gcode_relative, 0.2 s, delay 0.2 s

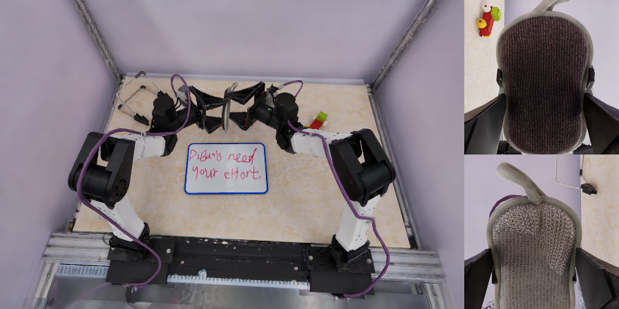R 431 48 215, 59 81 -8, -9 -4 -100, 85. L 405 70 218, 57 -82 -6, 9 -1 100, 80. Camera -113 16 861, 49 2 -87, 5 -100 0

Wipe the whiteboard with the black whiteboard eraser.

T1 G91 G1 X-1.8 Y1.0 Z-1.1 A0.0 B0.3 C0.9 S69.0
T2 G91 G1 X0.9 Y0.4 Z-0.6 A0.5 B-0.3 C0.2 S88.0
